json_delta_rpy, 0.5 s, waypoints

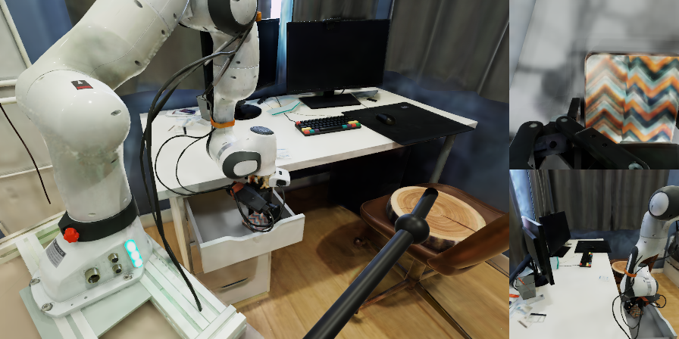R 438 -21 -142, 0 0 -100, 2 100 0, 88. Camera -121 -514 523, 62 58 -52, 68 -73 0

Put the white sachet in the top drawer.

{"arm": {"position": {"x": 6.2, "y": 2.5, "z": 184.1}, "rotation": {"roll": -0.1, "pitch": 0.0, "yaw": -0.1}}}
